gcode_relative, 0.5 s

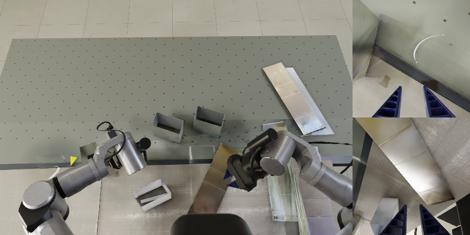R 330 -142 154, 0 33 -95, -85 -50 -17, 19. L 445 236 80, 30 22 -93, 53 -84 -3, 31. Camera 62 36 1174, 46 0 -89, -1 -100 0

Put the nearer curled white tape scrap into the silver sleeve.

T1 G91 G1 X0.0 Y0.0 Z0.0 A0.0 B0.0 C0.0 S19.9
T2 G91 G1 X10.6 Y3.0 Z-6.8 A-0.4 B-2.2 C7.3 S31.7
